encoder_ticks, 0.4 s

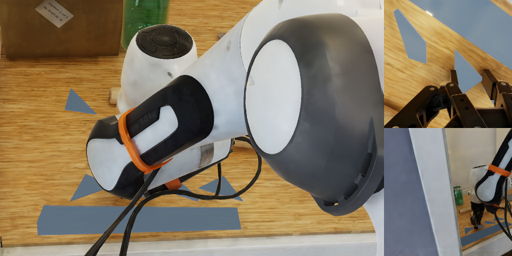R joints -6 36 15 -120 -21 159 -6, 577 117 13, 6 4 -100, -52 85 0, 37. Camera 3 202 870, 62 -18 -77, -11 -98 14
1975,2463,2221,681,1806,3853,1984,37

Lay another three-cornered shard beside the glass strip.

1966,2453,2223,666,1808,3861,1963,0
